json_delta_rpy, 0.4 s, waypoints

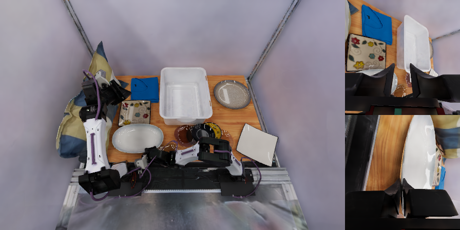R 142 207 23, 34 80 -50, 67 17 73, 6. L 332 280 333, 85 -32 -41, 0 -79 61, 35. Camera -168 54 963, 51 -1 -86, 0 -100 1

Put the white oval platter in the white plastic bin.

{"right": {"position": {"x": -20.7, "y": -32.9, "z": 90.8}, "rotation": {"roll": 1.4, "pitch": -0.8, "yaw": -3.6}, "grip": 0.00}, "left": {"position": {"x": -0.1, "y": -0.3, "z": 0.2}, "rotation": {"roll": 0.0, "pitch": 0.0, "yaw": -0.1}, "grip": 0.39}}
